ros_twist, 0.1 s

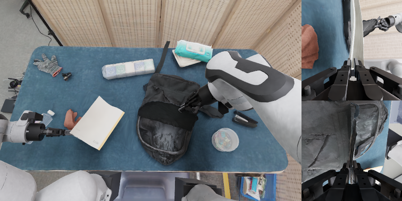R 369 -123 186, -21 59 -78, -90 20 40, 5. L 232 363 115, 11 -96 -25, -9 -26 96, 6. Camera 135 1 841, 36 2 -93, 9 -100 1

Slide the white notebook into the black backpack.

right_twist: {linear: {x: 0.069, y: -0.009, z: 0.094}, angular: {x: 0.02, y: 0.29, z: -0.05}}
right_gripper: {position: 0.000}
left_twist: {linear: {x: -0.006, y: -0.140, z: 0.017}, angular: {x: -0.08, y: 0.16, z: -0.39}}
left_gripper: {position: 0.000}
